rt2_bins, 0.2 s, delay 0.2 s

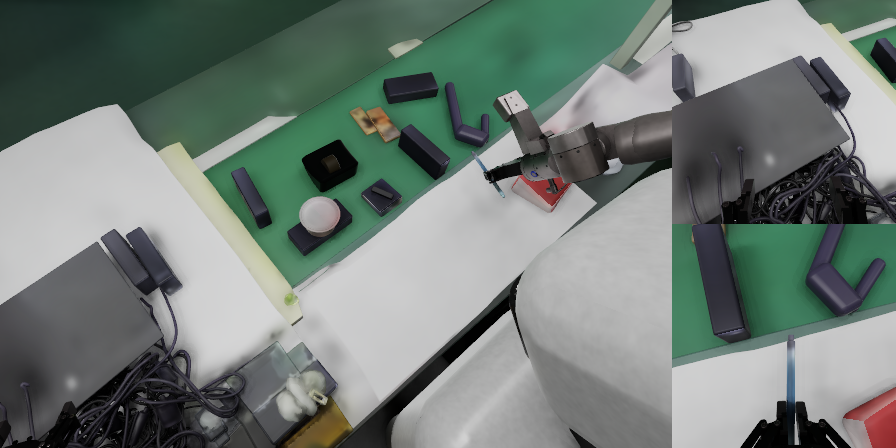R 308 -428 77, 46 -13 -88, -26 -97 0, 8. L 365 448 262, 75 -28 -60, -38 -93 -3, 70. Camera 112 167 841, 36 -29 -89, -63 -78 0

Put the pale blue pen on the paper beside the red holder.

0 126 127 112 127 127 126 255 128 128 128 128 128 128 0
